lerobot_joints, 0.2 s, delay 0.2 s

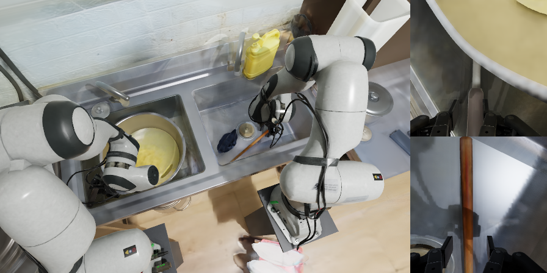R joints -18 51 0 -132 5 172 46, 375 -429 33, -18 6 -98, -92 -37 14, 50. L joints 0 29 -10 -157 102 119 -71, 304 426 191, 24 78 -58, -56 -38 -73, 36. Camera -31 50 1196, 38 -13 -92, -32 -95 0
{"right_j1.pos": -17.9, "right_j2.pos": 51.5, "right_j3.pos": 0.3, "right_j4.pos": -131.6, "right_j5.pos": 4.9, "right_j6.pos": 172.1, "right_j7.pos": 46.0, "right_grip.pos": 56, "left_j1.pos": 0.4, "left_j2.pos": 29.4, "left_j3.pos": -9.6, "left_j4.pos": -157.1, "left_j5.pos": 101.9, "left_j6.pos": 119.2, "left_j7.pos": -70.9, "left_grip.pos": 40}

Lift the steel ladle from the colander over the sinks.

{"right_j1.pos": -17.9, "right_j2.pos": 51.5, "right_j3.pos": 0.3, "right_j4.pos": -131.6, "right_j5.pos": 4.9, "right_j6.pos": 172.1, "right_j7.pos": 46.0, "right_grip.pos": 56, "left_j1.pos": 1.0, "left_j2.pos": 32.7, "left_j3.pos": -8.9, "left_j4.pos": -155.4, "left_j5.pos": 105.4, "left_j6.pos": 118.8, "left_j7.pos": -73.4, "left_grip.pos": 41}
